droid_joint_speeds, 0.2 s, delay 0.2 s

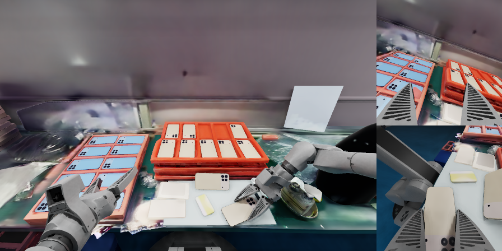R joints -15 -63 -92 -70 28 31 67, 232 -208 27, -23 63 -74, 94 35 0, 77. L joints 140 -18 -10 -167 -16 31 -12, 218 264 260, 93 1 -36, 12 -95 30, 119. Base. Camera -118 26 676, 84 0 -54, 0 -100 0

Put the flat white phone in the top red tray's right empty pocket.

[0.12, -0.51, 0.08, -0.57, 0.42, -0.27, -0.03, 0.48, 0.00, 0.00, 0.00, 0.00, 0.00, 0.00, 0.00, 0.01, 0.000, 0.000, 0.00]
